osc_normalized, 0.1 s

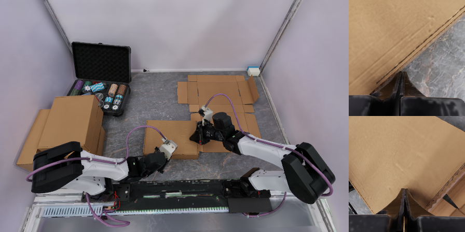R 227 -76 80, 44 71 -55, 55 -70 -46, 0. L 143 45 27, 59 -54 -60, -69 -72 -3, 0. Camera -160 26 866, 54 -2 -84, -3 -100 1

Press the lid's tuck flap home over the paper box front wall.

[0.000, 0.000, 0.000, 0.000, 0.000, 0.000, 0.99, 0.000, 0.000, 0.000, 0.000, 0.000, 0.000, 1.00]
